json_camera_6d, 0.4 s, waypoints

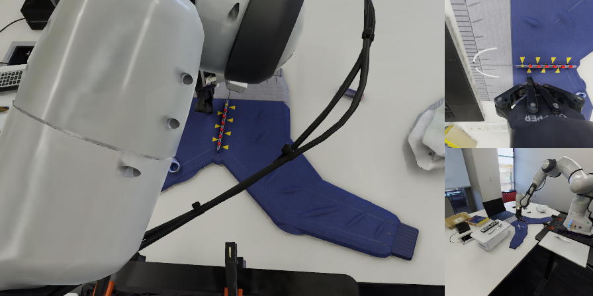R -33 -94 1029, 7 51 86, -15 86 -50, 1. Camera 850, -13 -52 -85
{"arm": {"position": [-0.033, -0.094, 1.029], "rotation": [0.987, 0.090, -0.137, -0.147, 0.856, -0.496], "gripper": 0.001}}

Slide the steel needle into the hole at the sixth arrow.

{"arm": {"position": [-0.033, -0.094, 1.030], "rotation": [0.988, 0.090, -0.128, -0.142, 0.857, -0.496], "gripper": 0.000}}
